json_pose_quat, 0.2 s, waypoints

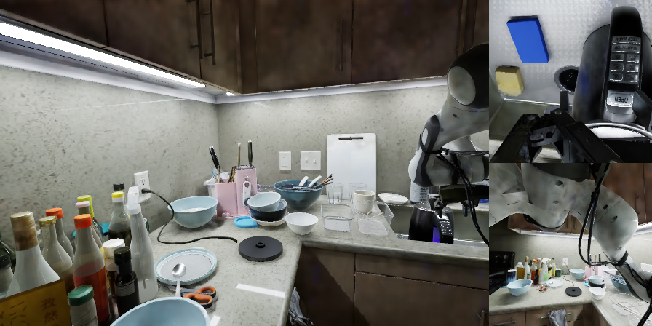R 400 -620 79, 4 -44 -90, 85 49 -20, 67. Camera 173 464 419, 80 -58 -15, -59 -81 -4
{"arm": {"position": [0.400, -0.620, 0.079], "rotation": [0.127, 0.467, 0.855, -0.188], "gripper": 0.067}}

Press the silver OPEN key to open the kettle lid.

{"arm": {"position": [0.404, -0.625, 0.065], "rotation": [0.128, 0.465, 0.855, -0.188], "gripper": 0.066}}
